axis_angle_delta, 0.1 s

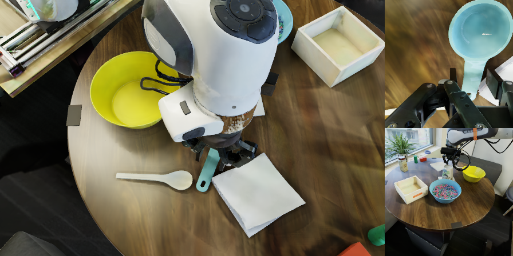R 750 -133 30, 0 -8 -100, 95 32 -2, 43. Camera 881 -328 615, -30 33 -89, 74 67 0

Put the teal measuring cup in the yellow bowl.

position: 0.2 0.1 -0.2; rotation: -0.07 -0.93 0.35 1.3; gripper: 0.4
